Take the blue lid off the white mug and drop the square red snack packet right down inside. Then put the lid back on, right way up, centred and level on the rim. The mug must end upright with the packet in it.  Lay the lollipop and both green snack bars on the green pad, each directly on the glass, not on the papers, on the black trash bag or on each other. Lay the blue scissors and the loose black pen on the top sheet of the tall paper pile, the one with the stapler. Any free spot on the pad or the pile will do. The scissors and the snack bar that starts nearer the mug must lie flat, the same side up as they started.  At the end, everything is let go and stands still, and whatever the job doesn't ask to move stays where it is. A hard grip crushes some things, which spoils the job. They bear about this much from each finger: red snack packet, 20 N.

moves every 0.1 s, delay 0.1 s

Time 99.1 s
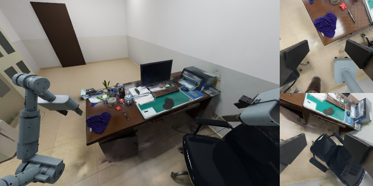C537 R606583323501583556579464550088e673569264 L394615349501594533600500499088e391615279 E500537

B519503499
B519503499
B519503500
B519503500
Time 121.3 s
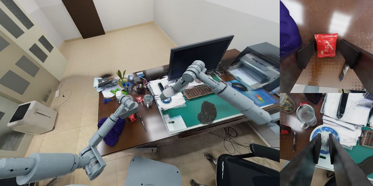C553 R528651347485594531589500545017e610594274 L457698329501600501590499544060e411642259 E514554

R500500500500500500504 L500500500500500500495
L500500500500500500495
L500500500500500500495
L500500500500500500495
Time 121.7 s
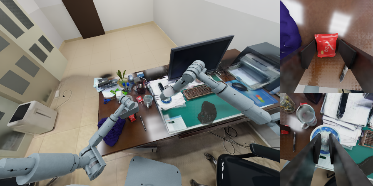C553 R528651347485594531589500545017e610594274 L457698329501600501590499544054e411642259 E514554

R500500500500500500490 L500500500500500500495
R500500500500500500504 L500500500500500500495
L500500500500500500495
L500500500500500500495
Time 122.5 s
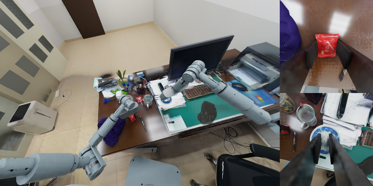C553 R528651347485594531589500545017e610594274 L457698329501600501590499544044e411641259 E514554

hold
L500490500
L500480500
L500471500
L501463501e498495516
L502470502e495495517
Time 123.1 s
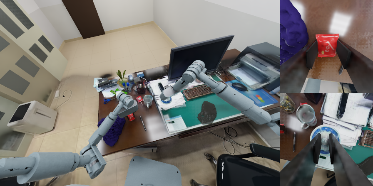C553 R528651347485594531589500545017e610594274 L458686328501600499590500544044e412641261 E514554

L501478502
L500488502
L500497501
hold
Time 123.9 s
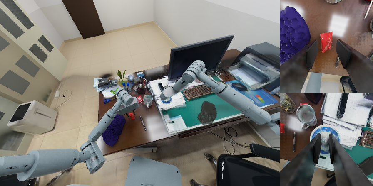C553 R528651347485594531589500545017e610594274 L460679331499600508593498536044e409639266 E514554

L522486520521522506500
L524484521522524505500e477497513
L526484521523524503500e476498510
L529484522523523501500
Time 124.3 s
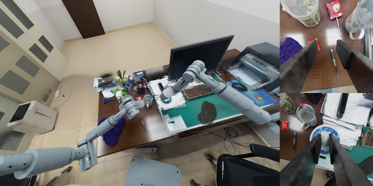C553 R528651347485594531589500545017e610594274 L470673340500593538600497506044e403639269 E514554

L532485522523523499500
L527487522523523495500
L523491521521523491500e456504481
L519494521521523491500e457503477
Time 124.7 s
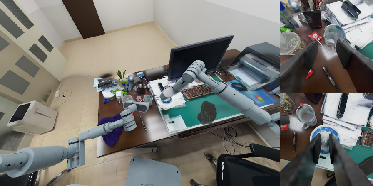C553 R528651347485594531589500545017e610594274 L484665351524572565595496469044e388637271 E514554

L519496522521522490500
L514499519519521492500
L512499517519521492500
L508507514511512495500e493501491
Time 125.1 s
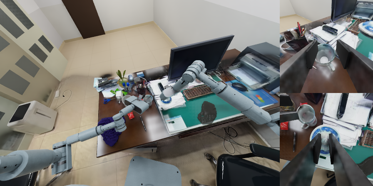C553 R528651347485594531589500545017e610594274 L496660360562539568574498433044e372636266 E514554

L505516513503502500500e512506493
L505515507
L501514502
L499509501500500500514
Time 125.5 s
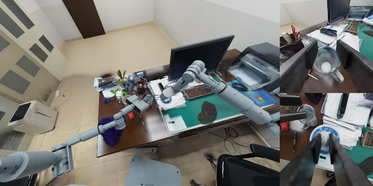C553 R528651347485594531589500545017e610594274 L497666363564537568573500431044e372637264 E514554

L500503500500500500514
hold
hold
hold
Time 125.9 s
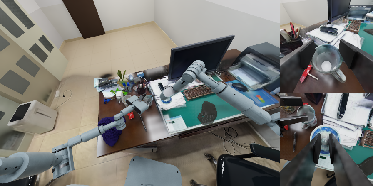C553 R528651347485594531589500545017e610594274 L497668364564537568573501431058e373638263 E514554

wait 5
L493498496496495503500
L486496492491490505500
L480493486487485508500
L474493482484480511500
L474493480481480509500e542511494
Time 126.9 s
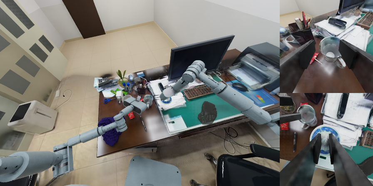C553 R528651347485594531589500545017e610594274 L487668360544555571585500448058e376638264 E514554

L473493480480479508500e550511493
L474495479479478505500
L475496481479479503500
L475501483479479503500
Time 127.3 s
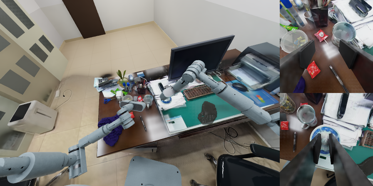C553 R528651347485594531589500545017e610594274 L472667349511582556598499482058e397641263 E514554

L475505482478478503500
L477509482478478499500
L477512483479478495500
L479515483479479494500
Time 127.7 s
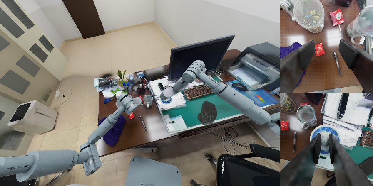C553 R528651347485594531589500545017e610594274 L461671340498596526599497517058e411640265 E514554

L478517484479479495500e507495507
L484513489485484496500e498496510
L489509493490490498500
L494504497495495499500
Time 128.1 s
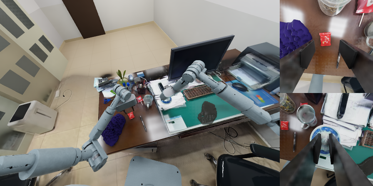C553 R528651347485594531589500545017e610594274 L453678335500600502591499541058e414638266 E514554

hold
hold
hold
L502510501500501500506
L503520501500501500506
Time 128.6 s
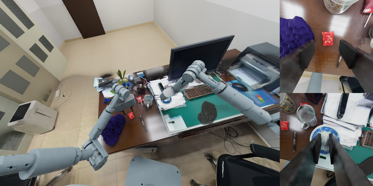C553 R528651347485594531589500545017e610594274 L453679335501600501591499542060e414638267 E514554

L502529500500501500500
L503536500500502500500e483503498
L501532499e483502501
L498526499
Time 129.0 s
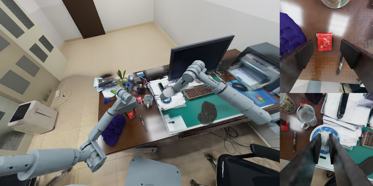C553 R528651347485594531589500545017e610594274 L455692336502600501592498540063e410639265 E514554

L498520499
L499515499
L499508500
L499502500e496499503
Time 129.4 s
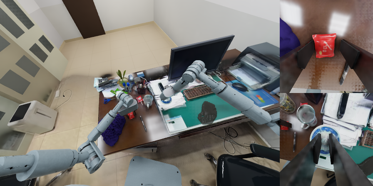C553 R528651347485594531589500545017e610594274 L455699336502600501592498540063e408640264 E514554

Le496499504
hold
hold
hold
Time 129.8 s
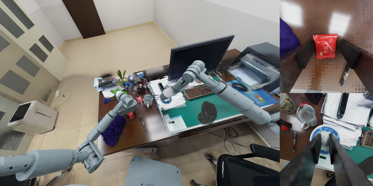C553 R528651347485594531589500545017e610594274 L455699335501600501592499540063e407640265 E514554

L500500500500500500495
L500500499500500500495
L500500500500500500495
L500500500500500500495
L500499500500500500495
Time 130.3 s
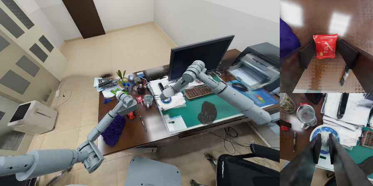C553 R528651347485594531589500545017e610594274 L455699335501600501592499540057e407640265 E514554

L500500500500500500495
L500500500500500500495
L500500500500500500495
L500500500500500500495
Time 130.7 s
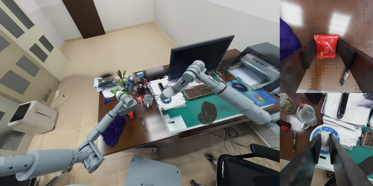C553 R528651347485594531589500545017e610594274 L455699336501600501592499540050e407640265 E514554

L500500500500500500495
L500500500500500500495
L500500500500500500495
hold
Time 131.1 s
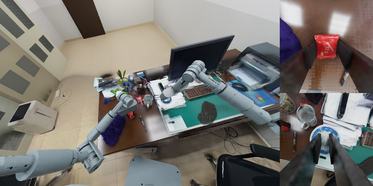C553 R528651347485594531589500545017e610594274 L455699336501600501592499540045e407640265 E514554

hold
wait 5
L500490500
L500480500
L501470500
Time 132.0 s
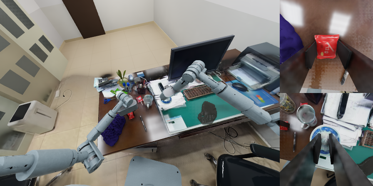C553 R528651347485594531589500545017e610594274 L454697335501600500592499540045e407640265 E514554

L501463501
L502470502
L501478502e498495512
L501489501e496497509
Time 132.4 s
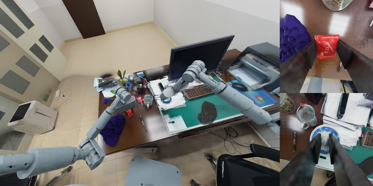C553 R528651347485594531589500545017e610594274 L455684335501600500592499540045e409638268 E514554

L500497501
hold
hold
L505494504505505501500
L510488508510510502500
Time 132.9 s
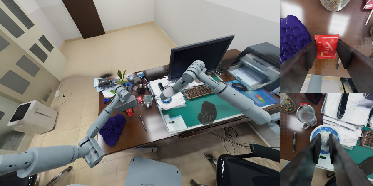C553 R528651347485594531589500545017e610594274 L456681336501600503593498537045e407638270 E514554

L516481512517517504500
L521476515522521505500
L524477516523523505500
L523480517523523505500
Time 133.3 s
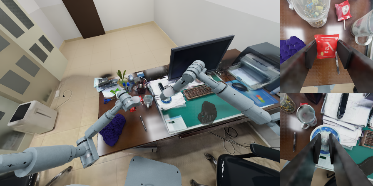C553 R528651347485594531589500545017e610594274 L464671343500594534600497508045e401638272 E514554

L526485518523523500500
L528489519523523496500
L527495520523522496500e464504485
L528500519523522496500e466504481
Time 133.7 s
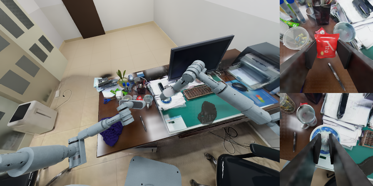C553 R528651347485594531589500545017e610594274 L478664353521575563596497472045e387637272 E514554

L528500518521521493500
L528498520520522491500
L522499518518521490500e469496489
L520498514517519489500e480500485
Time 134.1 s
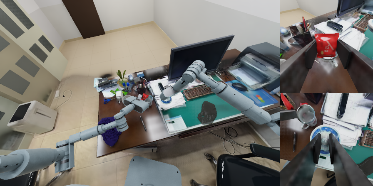C553 R528651347485594531589500545017e610594274 L493661361554547570580498439045e374637267 E514554

L511509510510510494500
L506517508504504499500
L503516504
L500516501
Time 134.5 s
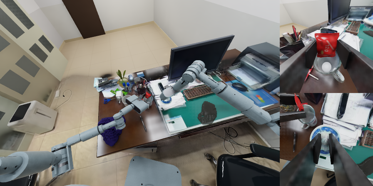C553 R528651347485594531589500545017e610594274 L496666364564536568573501432045e372637263 E514554

L500509500499500500513
L499502500499500500513
Le502502497
Le503502496
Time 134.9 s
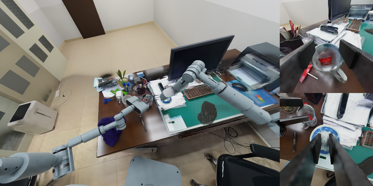C553 R528651347485594531589500545017e610594274 L496669364563537568573501431058e373638262 E514554

hold
hold
hold
hold
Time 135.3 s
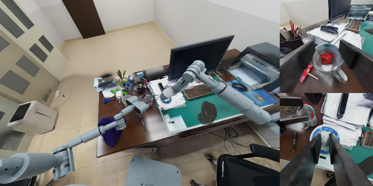C553 R528651347485594531589500545017e610594274 L496669364563537568573500432058e373638261 E514554

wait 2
L499492496
L498484491
L496489482494491503500
L493499475488482507500
R487502506 L494503464484478508500
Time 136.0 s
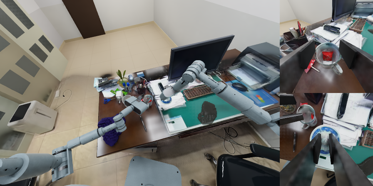C553 R527651347485594531589500545017e607594274 L492666358550547573583499444058e380640257 E514554

R475505512 L492507458481474508500
R460508518 L495507454481474507500e581513455
R449510523 L494509453480474507500e581504459
R446511523500498500500 L494510452479473502478
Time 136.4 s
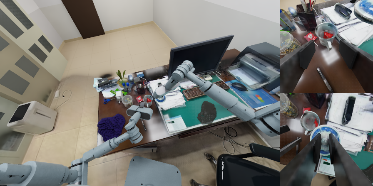C553 R512655355484594530590501544017e593593277 L487670338513573567598500481058e406645243 E514554

R448512522 L494509452479474498478
R465516514e448500496 L492510453479474497493e541491489
R481520507e465508492 L491510455479474498500e532491499
R489520501 L494506468485481499500
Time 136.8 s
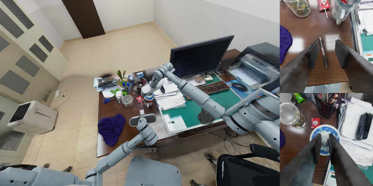C553 R496660362484594531588500547017e574591279 L483675319494589545598498518038e426643235 E514554

R498519499 L498504477489487498500
R500511499 L498503488494493499500e501499506
R501504500 L500500497e493502510
hold
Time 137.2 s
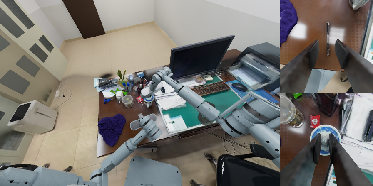C553 R496666362484594531589500546017e571593277 L481677311489595530594500534038e432641235 E514554

hold
hold
R499501502 L502510500
R498502503 L503520500
R499503502 L502529499e478506512
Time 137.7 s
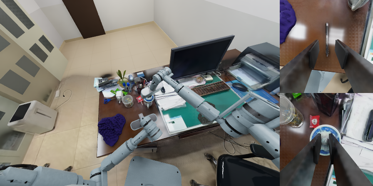C553 R496667363484594530589500546017e570593277 L483679312489594531594499534038e431641237 E514554

R500503500 L501535498500499500500e473507516
R499502499 L499531500
R500503500 L498525500
R500503500 L499519499e486503509
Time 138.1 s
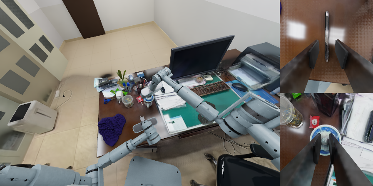C553 R496668364484594531589500546017e569593277 L484693312490594531594499534038e423643240 E514554

R500503500 L499516500e486502513
L498508502
hold
hold
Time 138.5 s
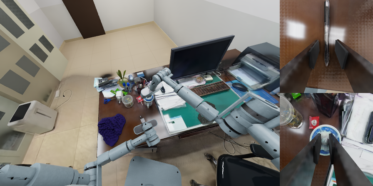C553 R495668364484594531589500546017e569593277 L483698311489595531594500535038e420644242 E514554

hold
R500500499
R500500498
R499501498
hold
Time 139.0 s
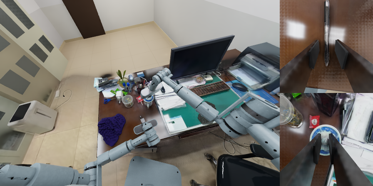C553 R495668363484594531589500546017e570593277 L483698311489595531594500535038e420644242 E514554

hold
R500501500
hold
R500501500
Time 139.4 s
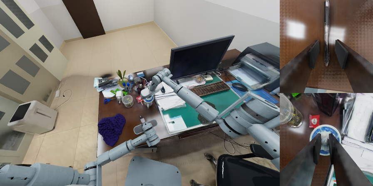C553 R495669363484594531589500546017e570593277 L483698311489595531594500535038e420644242 E514554

hold
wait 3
L500500500500500500487
R500501500 L500500500500500500487
R500501500500500499520 L500500500500500499471
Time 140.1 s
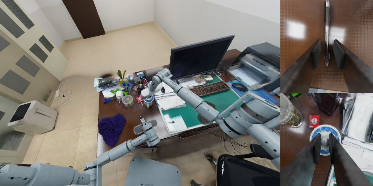C553 R495669363484594531589500546017e570593277 L483698311489595531594500535027e420644243 E514554

R500500500500500499520 L500500500500500500474e496500504
R500500500500500500507 L499500500500500500491e496500505
L499499501501501500491
L500500500500500500491
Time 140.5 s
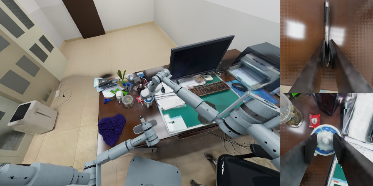C553 R495669363484594531589500546037e570593277 L483698311490594531594499534010e419644244 E514554

hold
R502486496 L500488500
R504473492 L500477500
R513467489500501500500 L501466505
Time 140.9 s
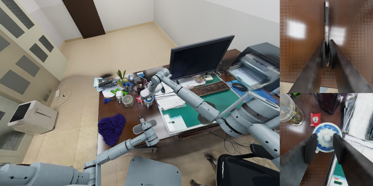C553 R494666360484594530588500547037e572593277 L482695311489595530594500535010e419644245 E514554

R521466484500503500500e531505500 L500459509
R536473478500507500500e543511496 L500456518501497499491e511492527
R547479472500509501500 L498455526501494499491e513489536
R554481471501509500500 L497455531501495500491
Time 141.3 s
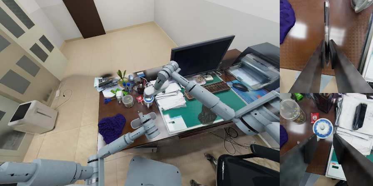C553 R509651353486594531591500540037e591593279 L485677317488595530592500539010e428640252 E514554

R554481470501510500500 L498457530501495499491
R553481470500510500500 L499467524500496499491
R552481469500509499500 L500477517500497500491e501488531
R552481471500509500500 L501489508e492492526
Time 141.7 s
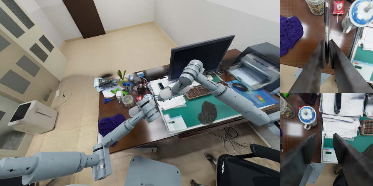C553 R529644338492594533597500525037e610594274 L480662326487595529590499544010e430636263 E514554

R551481471500509500500 L500496505
R540485478500507499500e538486490
R528490485501505500500e530483494
R516495493 Le493499508
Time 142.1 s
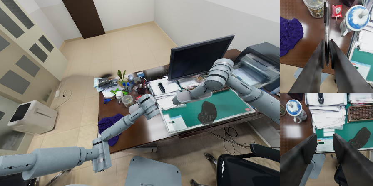C553 R548637326496594533599500513037e627591268 L481660328487594530589499545010e428634270 E514554

R505498499 Le493499509
hold
hold
hold
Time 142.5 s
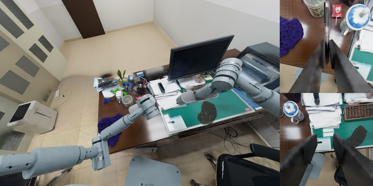C553 R551637326496594533599500512037e630590267 L480660328486595530590499545010e427634271 E514554

hold
B500499494
B500498489
B500496483
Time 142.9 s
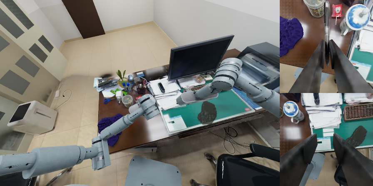C553 R551637326496594533599500511037e630590267 L481660328486595530589499545010e428634271 E514554

B500495481
B499494480
B499493479
B499493479
